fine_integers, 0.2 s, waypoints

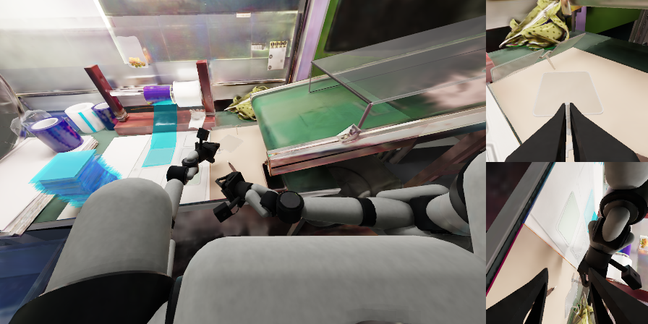R 377 137 99, 50 75 -43, 24 35 90, 43. L 616 179 80, 81 -54 -22, -55 -83 0, 4. Base. Camera 64 58 547, 69 1 -72, 0 -100 -1
37732,13742,9879,7029,23193,14714,4316,61612,17925,8040,21161,-6386,16836,412,0,0,0

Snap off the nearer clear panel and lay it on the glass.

37757,13688,9865,7029,23193,14714,4443,61704,18269,6140,21237,-6299,16907,0,0,0,-1
